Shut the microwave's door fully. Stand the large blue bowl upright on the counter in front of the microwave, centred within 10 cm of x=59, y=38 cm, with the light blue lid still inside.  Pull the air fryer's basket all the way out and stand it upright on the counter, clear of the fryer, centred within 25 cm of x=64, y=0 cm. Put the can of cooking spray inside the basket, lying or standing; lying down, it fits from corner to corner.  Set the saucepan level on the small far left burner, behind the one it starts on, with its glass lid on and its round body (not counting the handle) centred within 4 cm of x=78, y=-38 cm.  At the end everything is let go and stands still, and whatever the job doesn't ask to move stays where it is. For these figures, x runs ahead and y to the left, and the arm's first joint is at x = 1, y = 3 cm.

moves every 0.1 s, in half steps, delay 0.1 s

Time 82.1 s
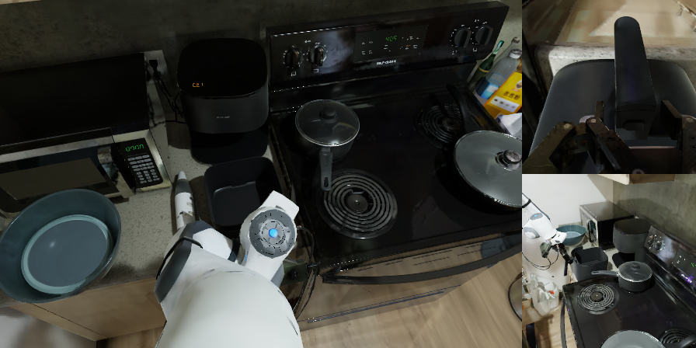C554 R497693339491592539403500476060e501560231

R503508495
R501508496
R501508496
R501508496
R501508496
R502506498
R504482489
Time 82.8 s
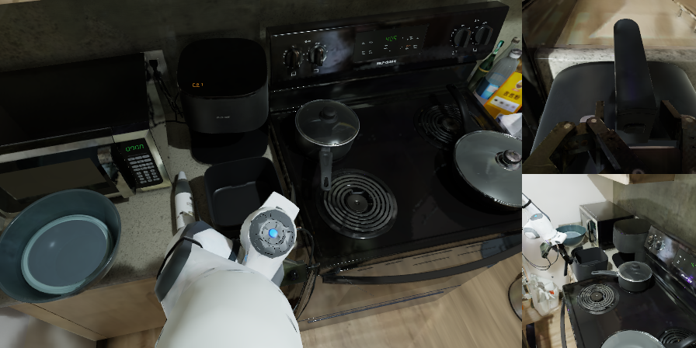C554 R498694338491592538403500477060e501560231

R505460483
R501422469
R495390456
R466396467
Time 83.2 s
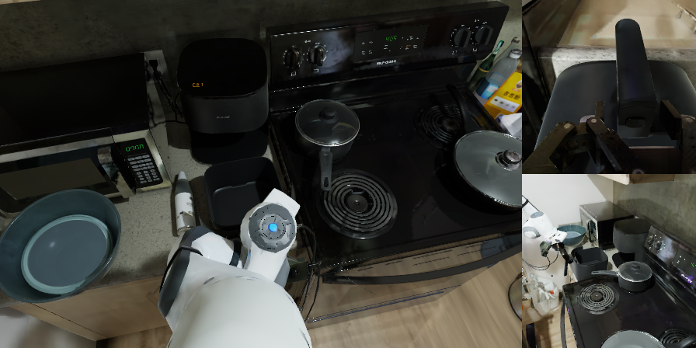C554 R498690338491593537403500477060e501559228

R440416481
R424444494
R416472508
R416488522
